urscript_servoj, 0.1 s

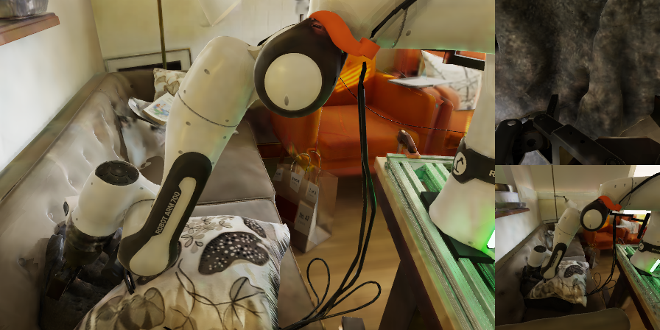R joints -3 91 2 -59 -23 181 19, 788 13 142, 51 1 -86, -1 100 1, 88. Camera 331 483 736, 10 -86 -49, -99 -11 0
servoj([-0.0602, 1.5832, 0.0399, -1.0342, -0.4043, 3.1573, 0.3323])
rq_move(0)

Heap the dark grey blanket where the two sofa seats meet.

servoj([-0.0504, 1.6609, 0.0345, -0.9239, -0.4002, 3.1462, 0.3230])
rq_move(116)
